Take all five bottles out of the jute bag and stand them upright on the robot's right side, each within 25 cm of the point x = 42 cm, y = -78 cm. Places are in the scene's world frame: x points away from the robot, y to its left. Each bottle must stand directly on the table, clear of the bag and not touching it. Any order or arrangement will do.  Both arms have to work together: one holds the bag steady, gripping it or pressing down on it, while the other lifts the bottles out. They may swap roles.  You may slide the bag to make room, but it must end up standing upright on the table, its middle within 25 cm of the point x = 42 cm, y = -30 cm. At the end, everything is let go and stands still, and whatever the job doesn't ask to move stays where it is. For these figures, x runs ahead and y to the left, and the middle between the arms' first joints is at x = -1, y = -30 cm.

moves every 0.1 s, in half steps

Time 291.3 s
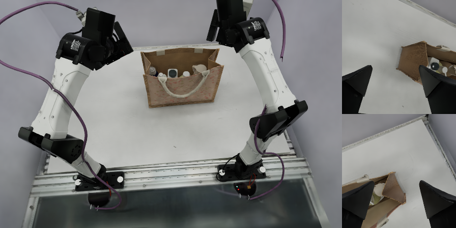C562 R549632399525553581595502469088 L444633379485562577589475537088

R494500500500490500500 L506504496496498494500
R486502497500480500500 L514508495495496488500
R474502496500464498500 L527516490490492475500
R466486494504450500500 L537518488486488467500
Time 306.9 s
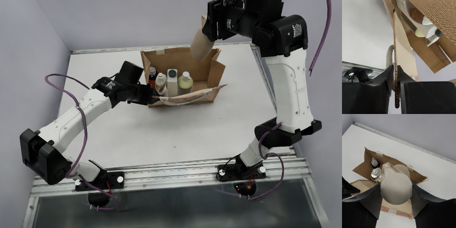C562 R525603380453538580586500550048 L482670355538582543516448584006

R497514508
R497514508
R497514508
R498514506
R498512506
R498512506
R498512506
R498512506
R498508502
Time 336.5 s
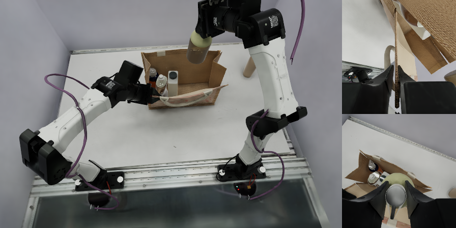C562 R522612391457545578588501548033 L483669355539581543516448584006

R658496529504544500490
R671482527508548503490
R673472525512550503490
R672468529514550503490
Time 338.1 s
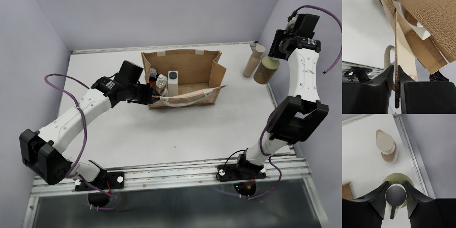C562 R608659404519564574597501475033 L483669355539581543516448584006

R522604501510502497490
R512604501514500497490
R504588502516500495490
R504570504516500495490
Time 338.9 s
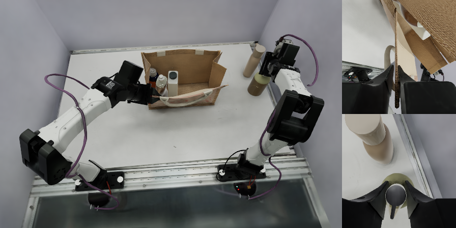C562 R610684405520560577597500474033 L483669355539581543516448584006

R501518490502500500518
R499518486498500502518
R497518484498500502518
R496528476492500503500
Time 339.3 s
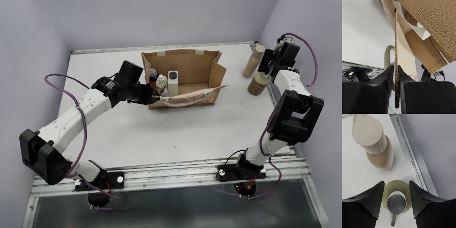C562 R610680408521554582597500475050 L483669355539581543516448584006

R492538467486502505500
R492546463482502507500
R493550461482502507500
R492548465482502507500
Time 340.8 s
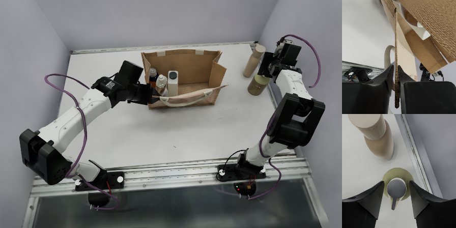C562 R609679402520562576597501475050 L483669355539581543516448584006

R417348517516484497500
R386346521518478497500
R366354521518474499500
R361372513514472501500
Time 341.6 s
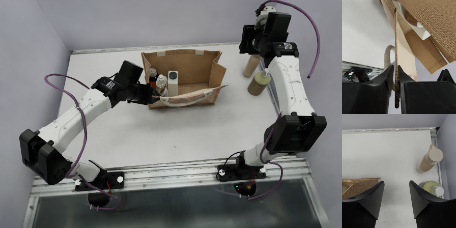C562 R570644404493550586600500508050 L483669355539581543516448584006

R319464472506438502500
R314474470506432502500
R312478467508428503500
R308478465508426503500
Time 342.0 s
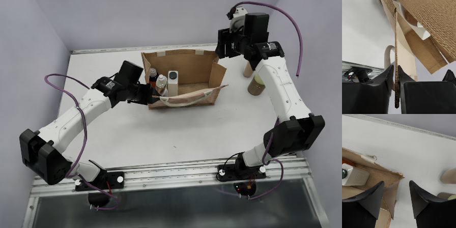C562 R543644398466551579592501539050 L483669355539581543516448584006

R308478465508426503500
R309492471508428503500
R311514475504430502500
R335560481502444502500
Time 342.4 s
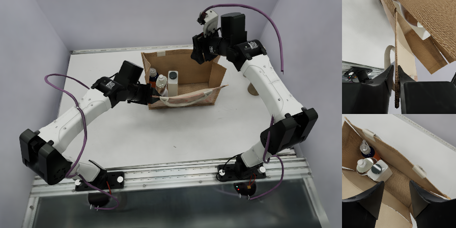C562 R517644391441551563573502568050 L483669355539581543516448584006

R354584488504456504500
R390594497508474505500
R413598506508486507500
R433576516510492507500
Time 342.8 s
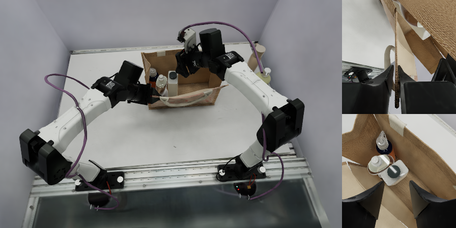C562 R503660387433553552563503578050 L483669355539581543516448584006

R446554522512496507500
R458524525513500509500
R466508522511500509500
R471502518510500507500
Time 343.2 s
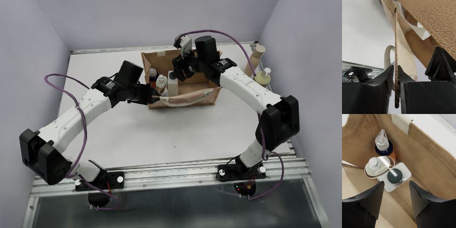C562 R500665388432551553562501579050 L483669355539581543516448584006

R473500514506500506500
R475504512
R475506510
R479508509
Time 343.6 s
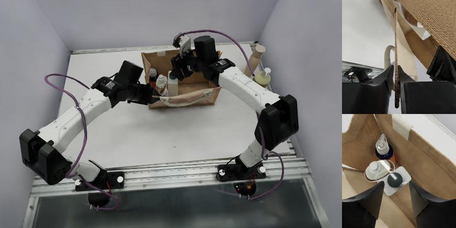C562 R498665389431549554562501579050 L483669355539581543516448584006

R486506505
R494500504
hold
hold
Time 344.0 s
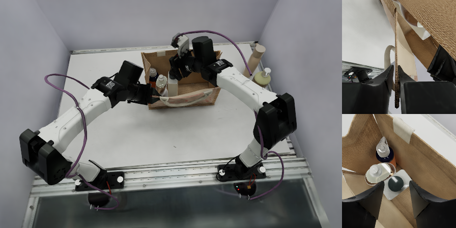C562 R497665390431547554562501579050 L483669355539581543516448584006

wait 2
R496512502
R490522503
R484540507
R480554507
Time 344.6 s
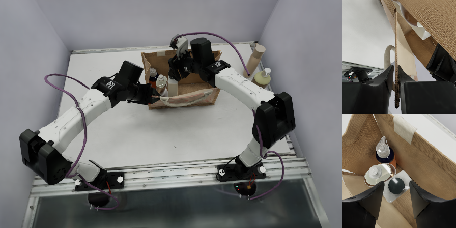C562 R495668390430548554562501579050 L483669355539581543516448584006

R486554507
R491544507
R495526508
R498514506
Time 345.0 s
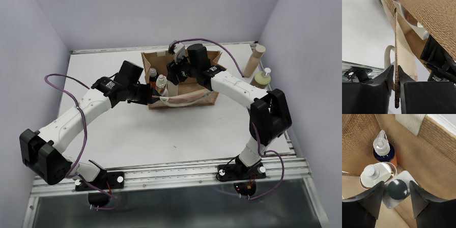C562 R494674391430548554561501579050 L483669355539581543516448584006

R500514502502500500489
R500514500500500498489
R500514498498500498491
R500514496
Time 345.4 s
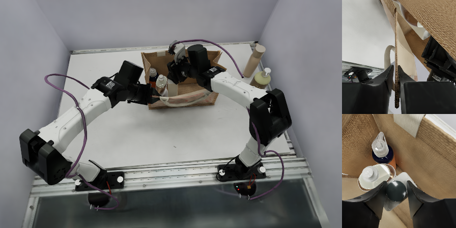C562 R494674391430546555562500578040 L483669355539581543516448584006

R500514496
R502516496
R502514496496500498494
R502514496496500498494
R502516496496500496491
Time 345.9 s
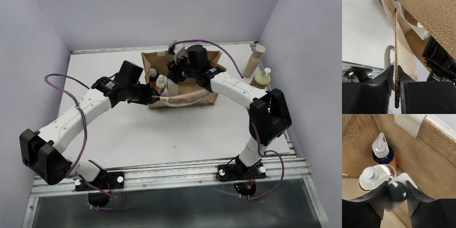C562 R493674391430546555562500578035 L483669355539581543516448584006

R504516496496500496495
R504514496496500496489
R504516496496500496489
R504516496496500498466
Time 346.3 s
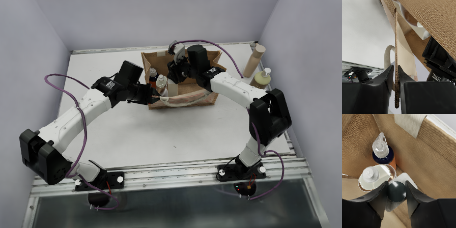C562 R493674391430546555562500578034 L483669355539581543516448584006

R504516496496500498467
R502514496496500498467
R504514496
R504514496
R504516496494500496490
R504514496
R504514496
R504514496
R504514496
R502514496
R504514496
R504514496
R502514496
R502514496
R502506496
R502498496
R502484496
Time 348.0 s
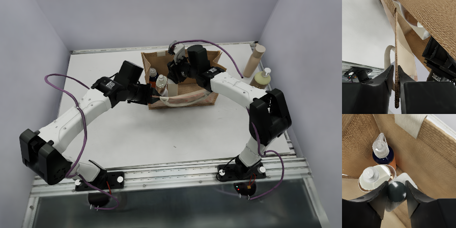C562 R493674391430546555562500579034 L483669355539581543516448584006

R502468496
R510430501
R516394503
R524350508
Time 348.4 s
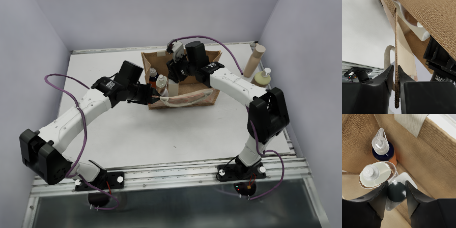C562 R495674390433555550561502579034 L483669355539581543516448584006

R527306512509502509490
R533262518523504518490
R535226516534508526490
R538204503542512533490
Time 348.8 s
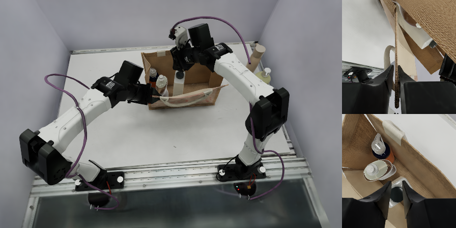C562 R499657393437559550564503577011 L483669355539581543516448584006

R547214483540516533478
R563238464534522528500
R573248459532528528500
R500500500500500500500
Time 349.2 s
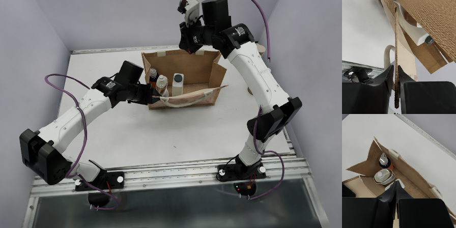C562 R503630391436549560569502572000 L483669355540581543516448584006

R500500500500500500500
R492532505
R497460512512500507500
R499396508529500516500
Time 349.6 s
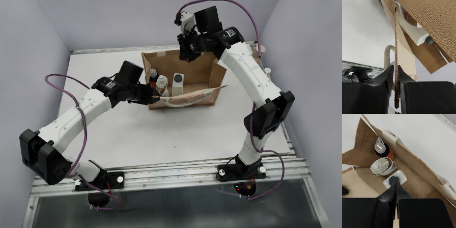C562 R504647390441563551570507571000 L483669355540581543516448584006

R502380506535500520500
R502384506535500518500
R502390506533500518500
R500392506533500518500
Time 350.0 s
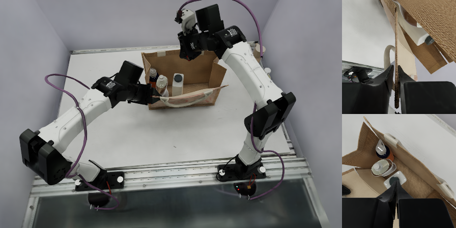C562 R504643390440560553569506572000 L483669355540581543516448584006

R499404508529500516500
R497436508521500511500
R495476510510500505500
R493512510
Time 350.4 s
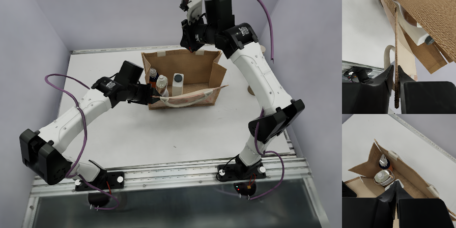C562 R504629390436547561569501572000 L483669355540581543516448584006

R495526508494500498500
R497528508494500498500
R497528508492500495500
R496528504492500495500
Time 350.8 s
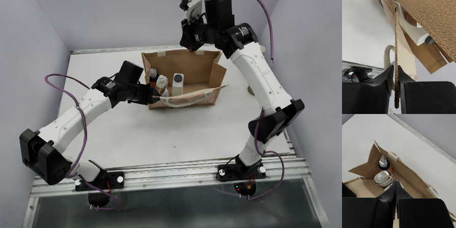C562 R504630391436547561569501572000 L483669355540581543516448584006

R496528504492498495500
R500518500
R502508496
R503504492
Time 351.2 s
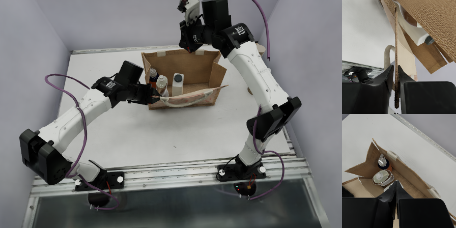C562 R503632392437549560569501572000 L483669355540581543516448584006

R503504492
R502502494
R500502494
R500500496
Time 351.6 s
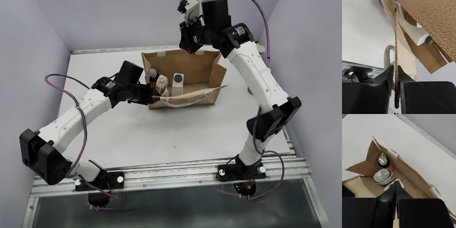C562 R503633391436550559569502573000 L483669355540581543516448584006

hold
hold
R500512496502500502514
R501526492502498502508
R501546486504496502515
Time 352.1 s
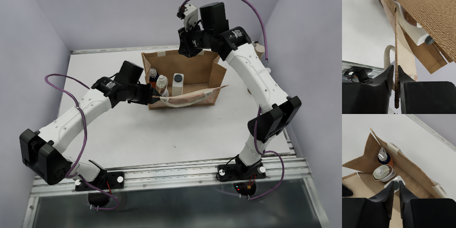C562 R504640390438555556568504573010 L483669355540581543516448584006

R499538486510494507505
R497536486517494509518
R495536488519492511513
R493540491521492511522
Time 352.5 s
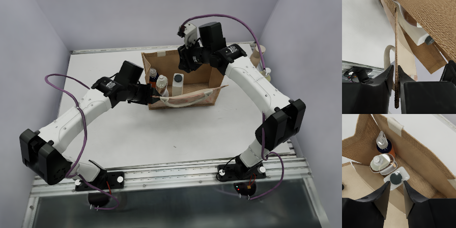C562 R505655385437558552566505575028 L483669355540581543516448584006

R490544495521490511513
R488536497521492511518
R488526499521492513510
R488506505523494514511
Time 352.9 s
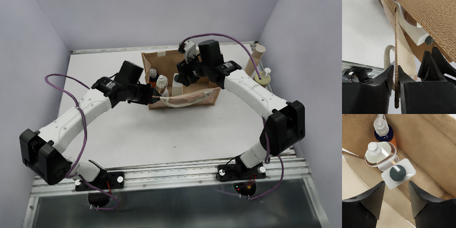C562 R506669382435557550564505577048 L483669355540581543516448584006

R489492507523494514505
R487474511521496511500
R489464511519498511500
R491460511515498509500
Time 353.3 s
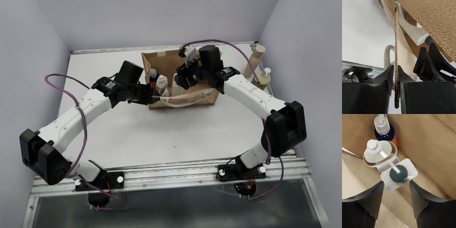C562 R505671382433554551562504578051 L483669355540581543516448584006

R493464510514498507500
R495468508512500507500
R494468506512500507500
R496470506510500507500
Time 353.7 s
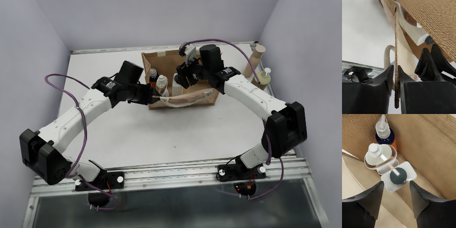C562 R505669382432551553562502578051 L483669355540581543516448584006

R498478504506500504500
R500492502
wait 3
R494512506
R489522513
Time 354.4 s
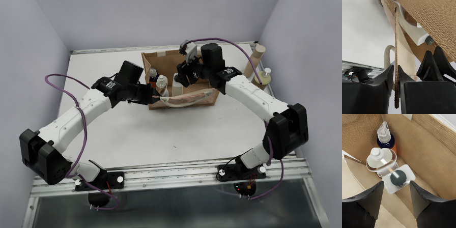C562 R504667383431548554562501579051 L483669355540581543516448584006

R481540521500500500500
R474558528
R478570523
R485572513
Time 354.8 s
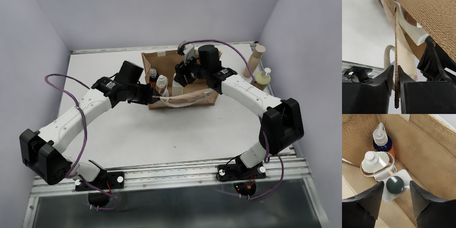C562 R502672386430547554562501579051 L483669355540581543516448584006

R490558503
R490542503
R490532501500500500487
R492530499498500498487
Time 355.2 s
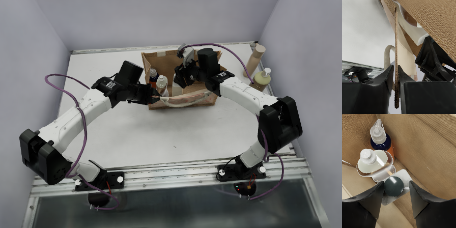C562 R502674387430545555561500579044 L483669355540581543516448584006

R494532498496500498490
R496532500494502496500
R500532500494502496500
R500532500494502496500
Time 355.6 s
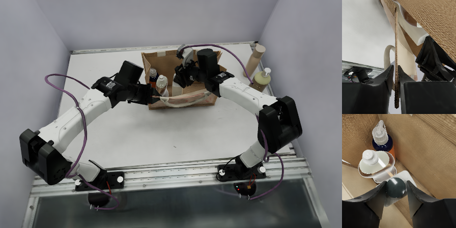C562 R501674387429544554561500579039 L483669355540581543516448584006

R500532500494502496495
R500530498492502495495
R502530496492502493491
R506530494490502493494
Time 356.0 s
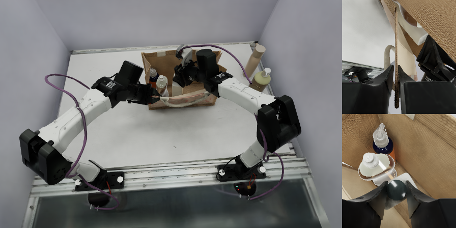C562 R500674387428543555560499580035 L483669355540581543516448584006

R509530493490502493489
R509530493490502493489
R509530493490502493466
R509530493490502493466
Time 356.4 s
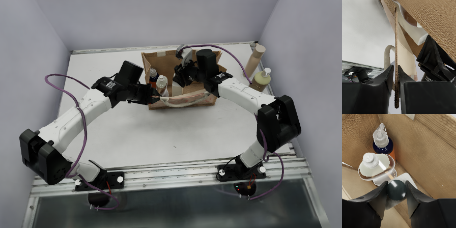C562 R500674387428543555560499580034 L483669355540581543516448584006

R509530493490502493466
R509530493490502493490
R509530493490502493490
R509530493490502493490
R509530493490502493490
R509530493490502493490
R509530493490502493490
R509530493490502493490
R509530493490502493490
R509528493490502493490
R509530493490502493490
R509530493490502493490
R509530493490502493490
R506520494492502495490
R504512496496502496490
R502496498496500498490
R500482500498500500490
R502456504
R504432506498502502490
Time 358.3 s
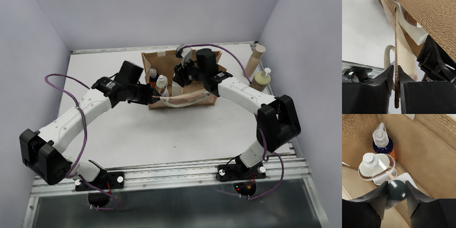C562 R500674388429545554561500580034 L483669355540581543516448584006

R505396512
R509360517
R511324521507500509490
R509288521517498515490
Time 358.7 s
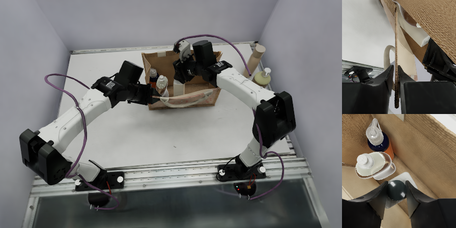C562 R502672389435557551563504577035 L483669355540581542517448584006

R513252515527500522490
R516232507532502526490
R520222497538508531490
R529220492540514533490
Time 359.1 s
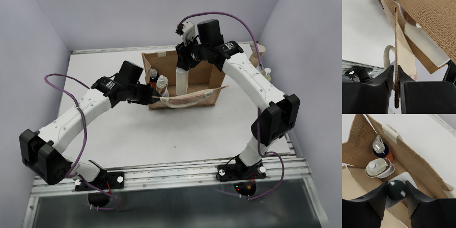C562 R504652390437557553566504575034 L483669355540581542517448584006

R539220487544520533490
R547214481546524533490
R545224481546524533490
R543240479546522533490
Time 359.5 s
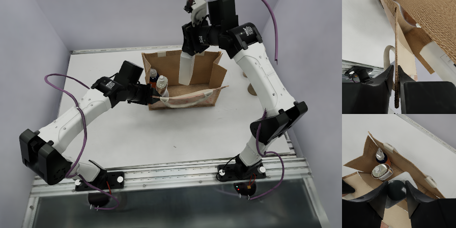C562 R509628388442552563574502567034 L483669355540581542517448584006

R537276480544518531490
R534308478540514529490
R523340480536508526490
R517356481536504526490
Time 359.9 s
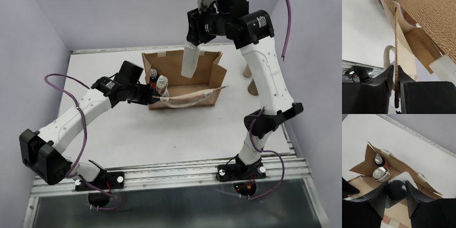C562 R513619388446551567579502561034 L483669355540581542517448584006

R511360483540500527490
R509358485542498527490
R505352488546498529490
R505346490548498531490
